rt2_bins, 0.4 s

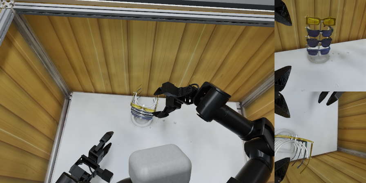R 452 -23 311, 14 65 -75, 99 -11 9, 92. L 315 177 184, 76 -50 -42, -38 17 -91, 92. Camera 41 60 1270, 45 -1 -89, 2 -100 1

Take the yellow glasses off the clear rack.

0 124 105 107 111 139 117 0 128 128 128 128 128 128 0
